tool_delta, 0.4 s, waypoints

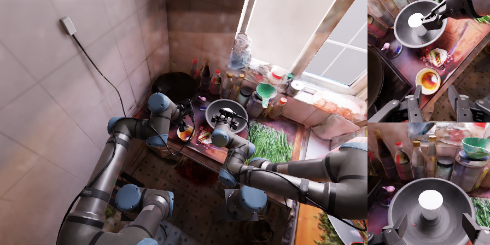R 256 866 593, 32 56 76, 92 -1 -39, 88. L 13 782 505, 36 89 29, 26 20 -94, 49. Camera 1809, 1 84 54, 100 -1 0

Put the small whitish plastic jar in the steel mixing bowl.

R504499491500500500500 L500500500500500500499
